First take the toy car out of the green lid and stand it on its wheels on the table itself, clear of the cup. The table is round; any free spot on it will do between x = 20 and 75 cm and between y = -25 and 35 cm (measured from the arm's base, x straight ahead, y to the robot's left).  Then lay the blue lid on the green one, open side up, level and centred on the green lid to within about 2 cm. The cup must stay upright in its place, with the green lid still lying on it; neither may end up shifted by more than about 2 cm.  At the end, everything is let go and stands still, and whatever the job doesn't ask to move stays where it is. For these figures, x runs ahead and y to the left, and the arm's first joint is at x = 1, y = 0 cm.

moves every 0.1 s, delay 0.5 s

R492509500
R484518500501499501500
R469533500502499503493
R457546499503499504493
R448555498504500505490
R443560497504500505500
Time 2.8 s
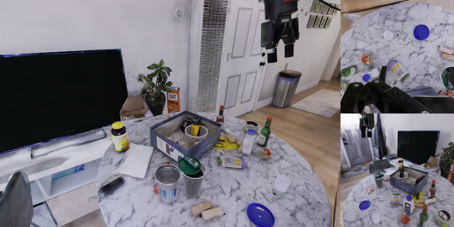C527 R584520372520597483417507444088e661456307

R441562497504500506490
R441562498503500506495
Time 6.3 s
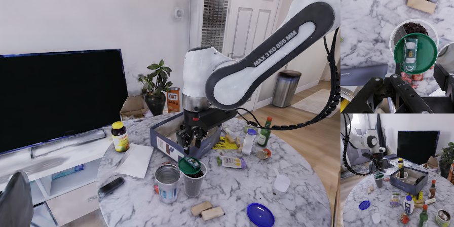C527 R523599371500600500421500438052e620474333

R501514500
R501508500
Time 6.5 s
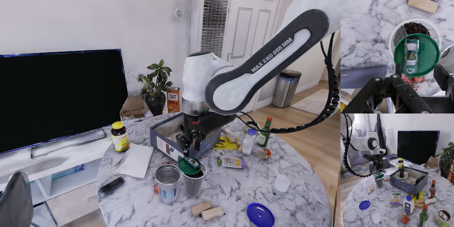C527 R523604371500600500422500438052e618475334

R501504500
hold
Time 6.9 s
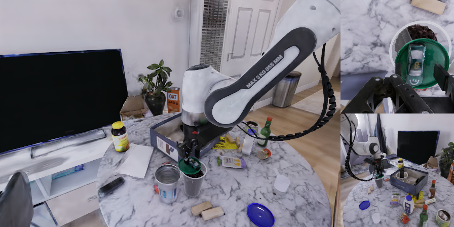C527 R524611371501600500423501437052e616478336

R501499500500500501460
R501499500500500500460
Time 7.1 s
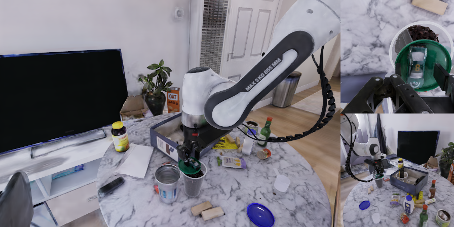C527 R524612371501600500423500437052e615479336

R502499499500500500460
R502499499499500500460
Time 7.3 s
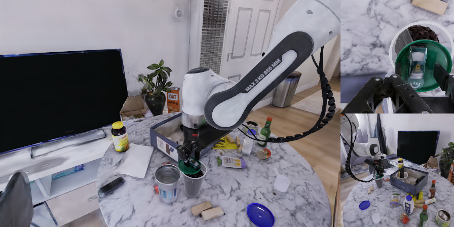C527 R524612371501600500423500437052e615479336

R502499499499500500469
R502499499499500500475
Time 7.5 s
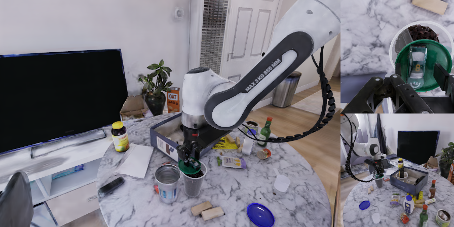C527 R524612371500600500423500437049e615479336

R502499499499500500475
R502499499499500500475
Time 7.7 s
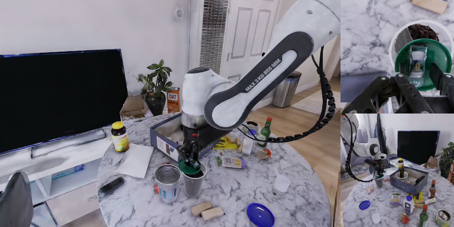C527 R524612371500600500423500437031e615479336

R502499499
R502499499
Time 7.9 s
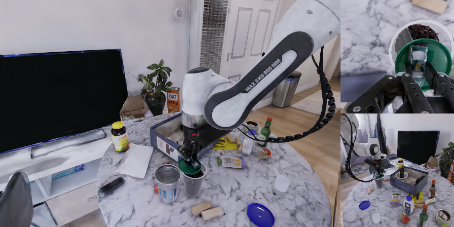C527 R524612371500600500423500437025e615479336

R502499499
R502499499
R502499498
R501499498
R501499498
R501499498
R501499498
R500499498
hold
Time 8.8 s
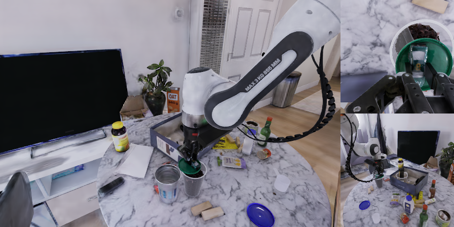C527 R524612371500600500422500437025e615479336

hold
hold
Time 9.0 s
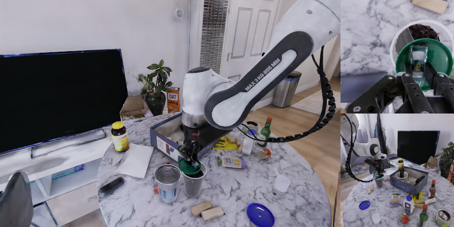C527 R524612371500600500423500437025e615479336

hold
hold
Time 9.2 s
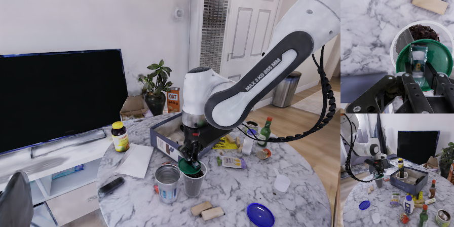C527 R524612371500600499423500437025e615479336

R501490500
R501480500
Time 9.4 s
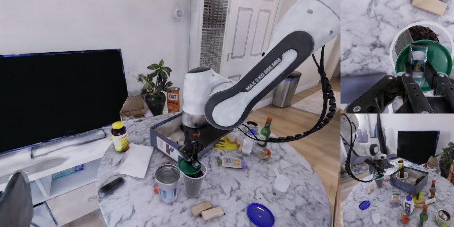C527 R524612371500600499423500437025e615479336

R514467498
R527457497
R553466493
R573477490
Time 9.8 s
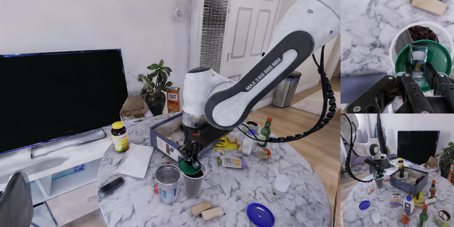C527 R524612371500600499423499437025e616478336

R587492487
R591502486
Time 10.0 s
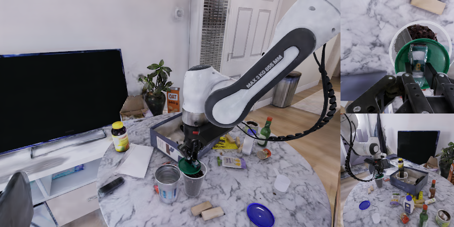C527 R524608371500600499423499437025e618477335

R582521487
R572537489503500502490
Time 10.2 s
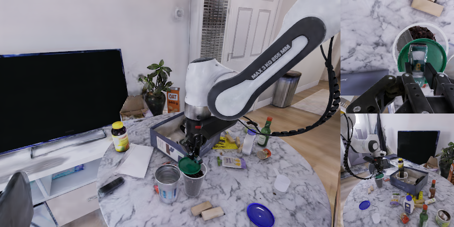C527 R531601371500600499423499437025e624471332

R549557492502500503490
R529572496502499503490
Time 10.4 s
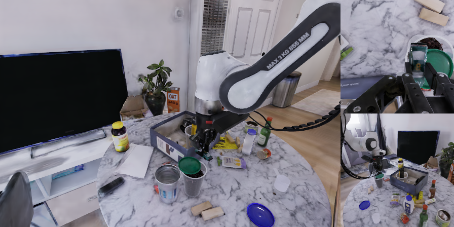C527 R544600369502600498423500437025e630466329

R511575502502499502490
R499576505
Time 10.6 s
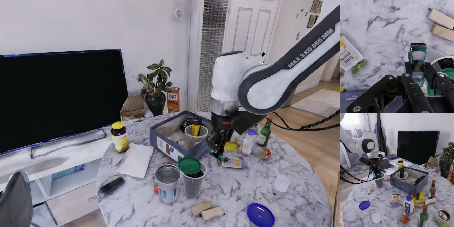C527 R554602368502600498423500437025e635464327

R492566506
R487557506
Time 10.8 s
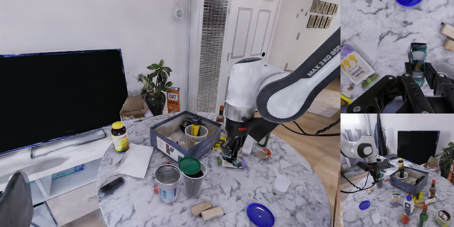C527 R564609366502600498422500437025e636463326

R485544508
R484535509503501501490
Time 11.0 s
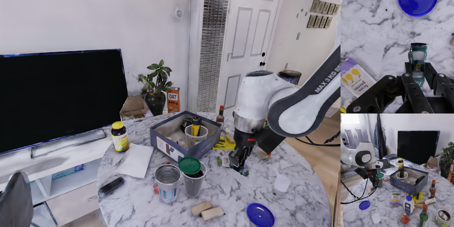C527 R569619365501600498423500436025e633465330

R486527509503501501490
R487522508503500501490
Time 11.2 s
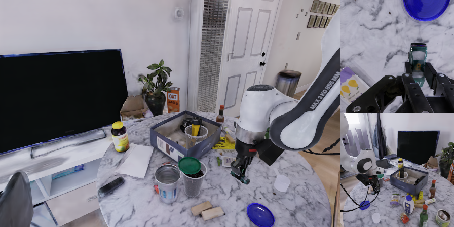C527 R571629364501600498423499436025e628470335

R488516508503500501490
R488511508503501501490
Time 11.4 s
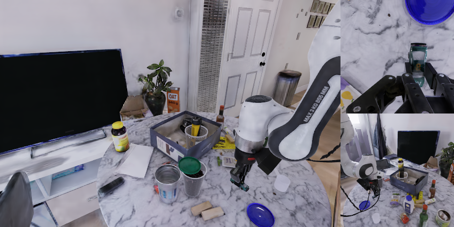C527 R571636364501600497423499436025e623474338

R489508508503501501490
R489507507503501502490
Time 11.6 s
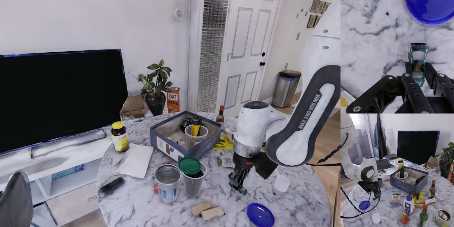C527 R570639364501600497423499436025e621477340

R490506507503501501490
R491507507
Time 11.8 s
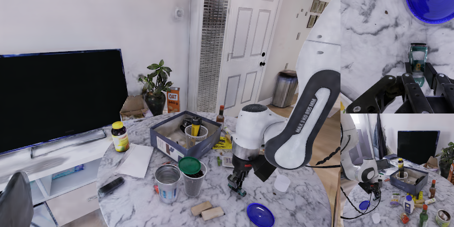C527 R570641364501600497423499436025e619478340

R492506505
R494505503
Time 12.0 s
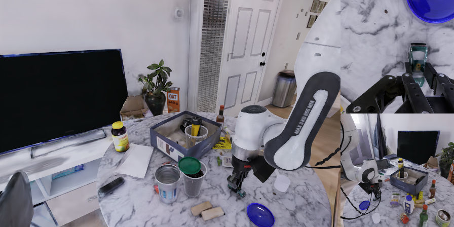C527 R570641365501600497423499436025e619479340

R496503502
R499501501
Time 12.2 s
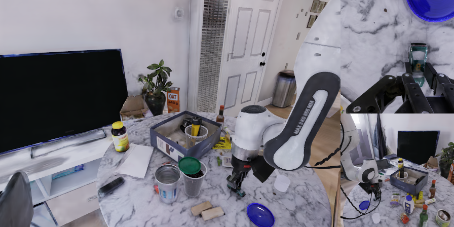C527 R569641365501600498423500436025e618479340

hold
hold
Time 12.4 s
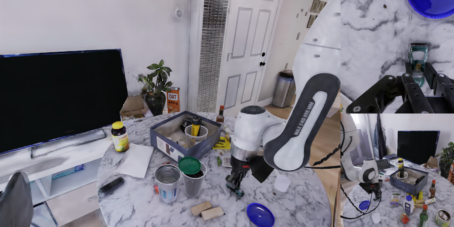C527 R568642366501600499423500436025e617480340

hold
hold
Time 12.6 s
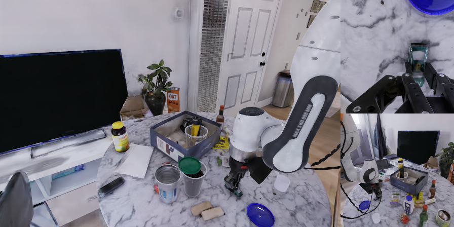C527 R567643366501600500423500436025e616480341

R501499499499500500521
R501499499499500500521
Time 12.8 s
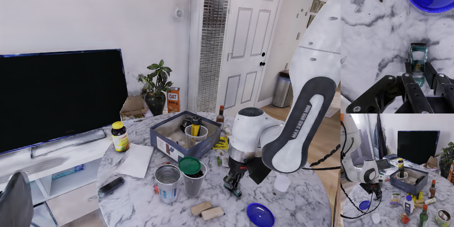C527 R567643366500600500423500437025e616481341

R501498499499500500521
R501497499499500500513
R501488499499500500505
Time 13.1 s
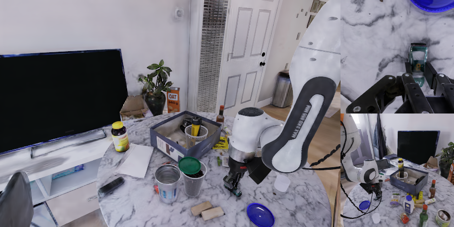C527 R567643366500600500423500437025e616481341

R501480499
R503466490
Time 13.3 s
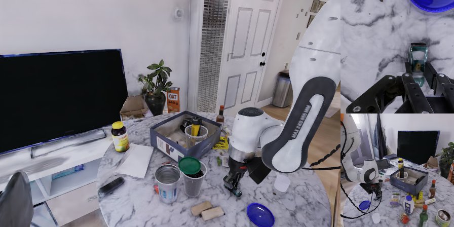C527 R567643366500600500423500437033e616481341

R507456481
R515460457499499499491
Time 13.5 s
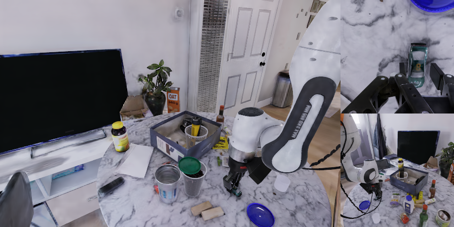C527 R567643366500600500423500437047e616481341

R521468437499500498491
R526480422499501498485
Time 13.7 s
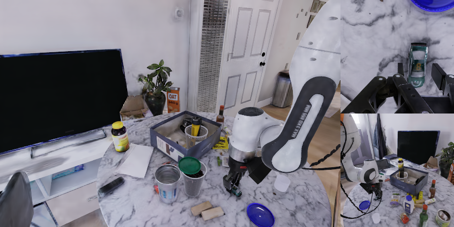C527 R566642367500600500422500437046e617480341

R526488417499501498492
R522501432500500500489
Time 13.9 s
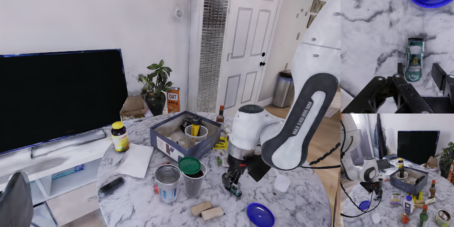C527 R565638366499600500423499436046e619477339

R520512449
R515520472501501500495
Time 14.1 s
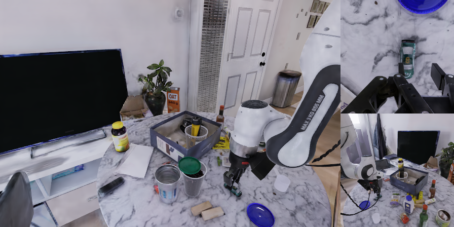C527 R567633357499600500423499436036e622473334

R510525487
R505525497
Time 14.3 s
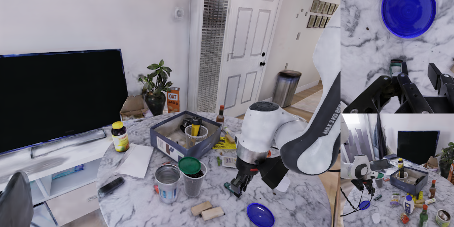C527 R569633346500600499423500436029e623471330

R503524501
R500520502
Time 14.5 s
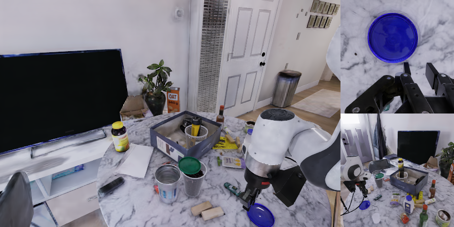C527 R572634337500600499424499436025e622470326

R498517502
R497512502
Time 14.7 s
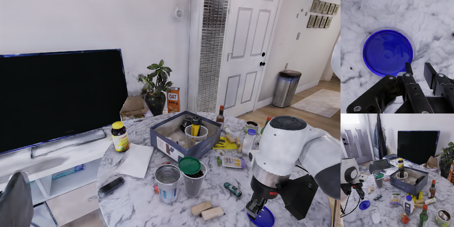C527 R574637333500600499423500436024e619471324

R496507502
R497504502
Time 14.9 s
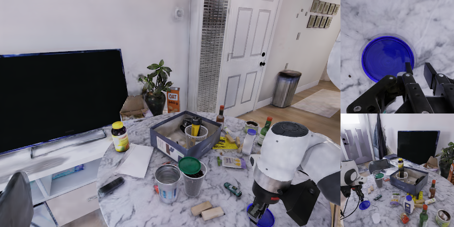C527 R575640333500600499423500436024e616474324

R497502502
R497501502
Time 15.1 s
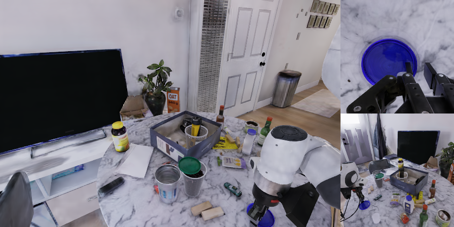C527 R575643333501600499423500436024e614476324

R498501501
R498501501
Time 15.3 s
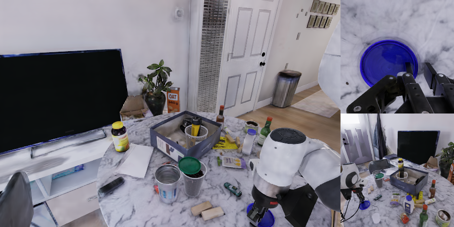C527 R575644333501600499423500436024e612477325

hold
hold
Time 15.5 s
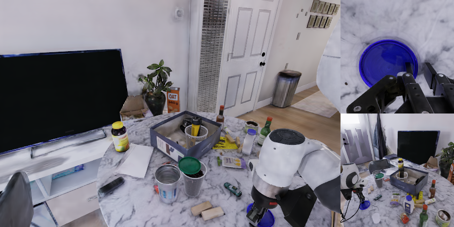C527 R575644333501600499423500436024e612477325

hold
hold
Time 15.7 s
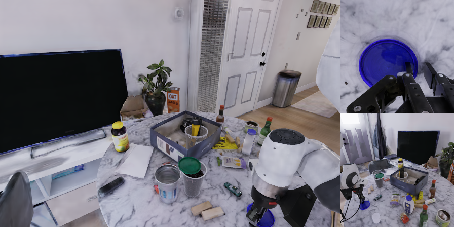C527 R574644333500600499423500436024e612477325

hold
hold
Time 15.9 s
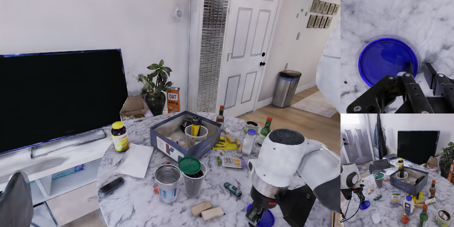C527 R574644333500600500423500436024e612477324

R500500500500500500476
R500500500500500500476
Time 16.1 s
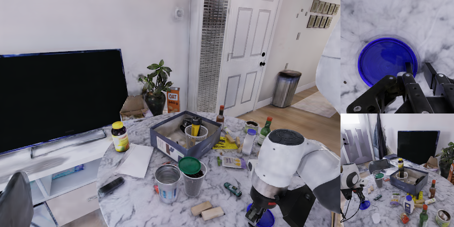C527 R574644333500600500423500436024e611477324

R500500499500500500479
R500500498500500500488
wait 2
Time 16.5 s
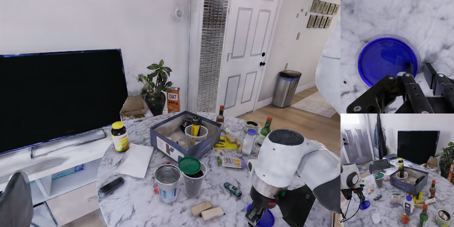C527 R574644334500600500423500436022e611477324

hold
hold
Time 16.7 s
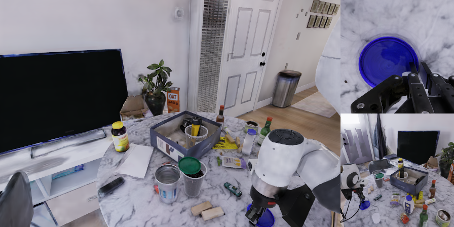C527 R574644334500600500423500437004e611477324

R499490501
R497480503
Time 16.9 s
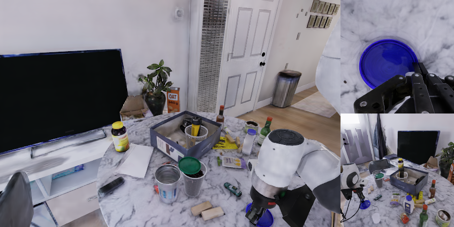C527 R574644333500600500423500436004e611477324

R492459505
R490440506
R488421509
R488408512
R482407517
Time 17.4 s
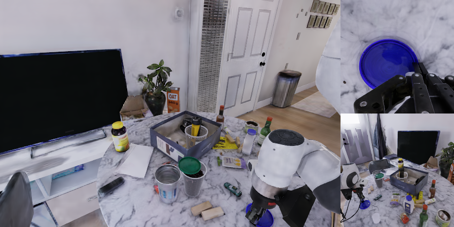C527 R574644333500600500423500436004e612477324

R475410520
R461428525499497499497
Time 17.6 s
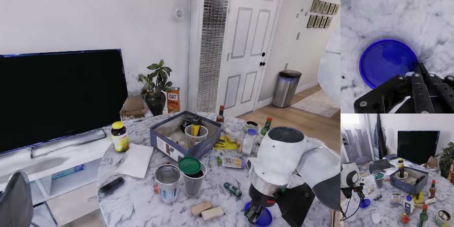C527 R571639334499600500422499437004e617473324

R449445529498497498497
R438469533497497498497
